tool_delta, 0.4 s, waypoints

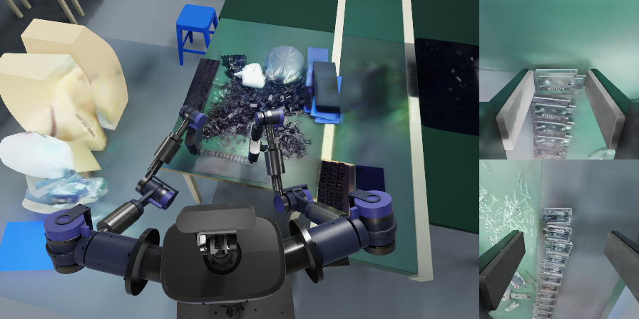R 39 1224 677, -7 100 2, -9 2 -100, 61. L -231 1280 748, 6 100 -1, 12 1 99, 38. Camera 1296, -2 88 47, 100 2 0

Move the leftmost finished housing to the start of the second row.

R501498511500500500489 L489490478500500502496
